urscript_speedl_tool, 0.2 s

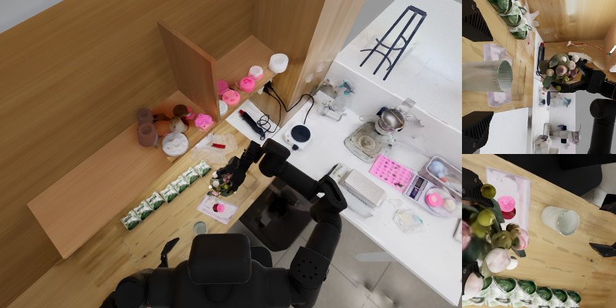R -50 1047 310, -45 83 -32, -84 -29 45, 64. L -192 1104 71, 55 16 82, 83 0 -56, 92. Camera 1214, -1 91 41, 100 1 0

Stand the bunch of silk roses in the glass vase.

speedl(in_tool([0.145, 0.017, 0.044, -0.23, 0.55, 0.44]), a=5) # right
rq_move(198) # right
speedl(in_tool([0.000, 0.000, 0.000, 0.00, 0.00, 0.00]), a=5) # left
rq_move(37) # left
